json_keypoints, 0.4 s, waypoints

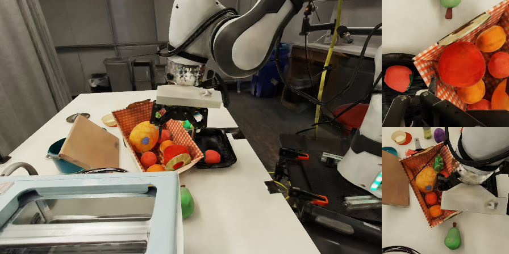R 550 114 138, 17 -1 -99, 93 32 16, 88. Camera 391 572 434, 22 -85 -48, -97 -24 -2
{"arm": {"points": [529.6, 115.2, 256.7, 499.0, 96.7, 129.9, 600.2, 131.6, 146.8]}}

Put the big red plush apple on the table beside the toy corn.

{"arm": {"points": [536.4, 112.6, 191.3, 505.5, 95.1, 64.5, 606.4, 131.2, 81.3]}}
